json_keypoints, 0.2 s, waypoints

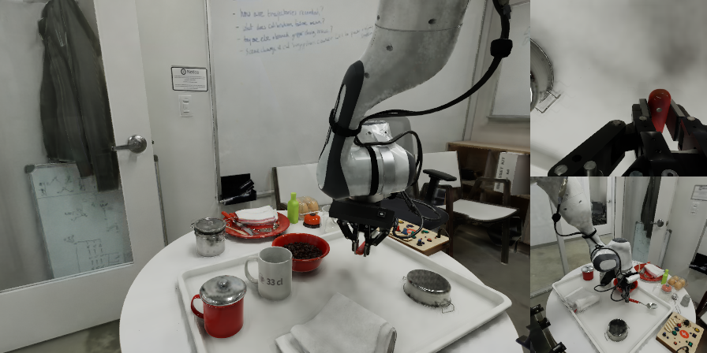R 592 -54 71, 10 -13 -99, 86 52 2, 17. Camera 127 475 446, 86 -45 -25, -47 -88 -1
{"arm": {"points": [579.9, -38.3, 189.4, 575.9, -63.3, 70.7, 607.3, -44.3, 71.3]}}

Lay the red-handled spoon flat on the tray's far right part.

{"arm": {"points": [580.4, -39.5, 162.5, 586.8, -66.6, 45.4, 603.3, -55.2, 45.4]}}
